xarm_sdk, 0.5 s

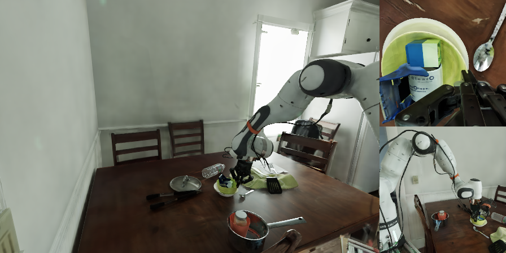R 539 -315 71, 18 3 -98, -98 -11 -18, 3. Camera 203 567 598, 59 -77 -22, -79 -61 2
arm.set_servo_cartesian([539.3, -315.0, 70.5, -169.7, 0.7, -83.3])
arm.set_gripper_position(29)

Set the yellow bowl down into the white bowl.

arm.set_servo_cartesian([548.2, -318.8, 56.6, -168.2, 0.4, -82.8])
arm.set_gripper_position(2)
